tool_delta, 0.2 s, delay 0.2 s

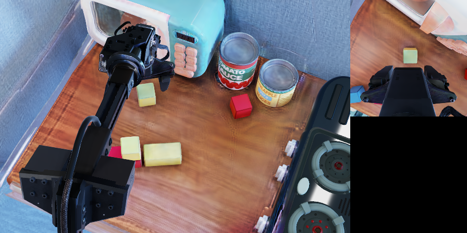R -52 787 463, -2 99 13, 98 -1 18, 52. Camera 862, 0 89 46, 100 0 0

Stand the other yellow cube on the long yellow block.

R506503514500505499501
